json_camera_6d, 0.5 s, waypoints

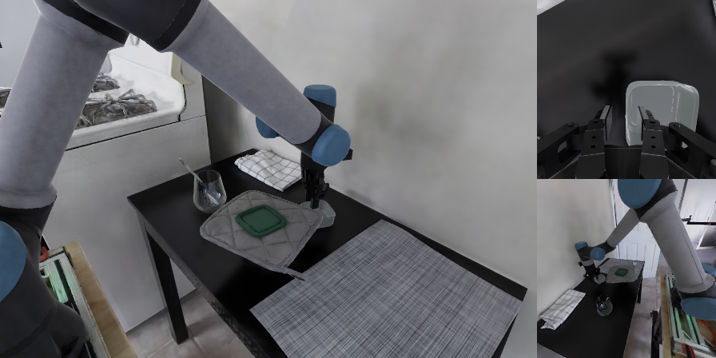R 121 56 824, 1 87 49, 28 46 -84, 30. Camera 527, 1 -85 -53
{"arm": {"position": [0.121, 0.056, 0.824], "rotation": [0.960, -0.142, 0.243, 0.282, 0.464, -0.840], "gripper": 0.030}}

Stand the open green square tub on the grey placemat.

{"arm": {"position": [0.121, 0.061, 0.824], "rotation": [0.960, -0.137, 0.246, 0.282, 0.461, -0.842], "gripper": 0.000}}
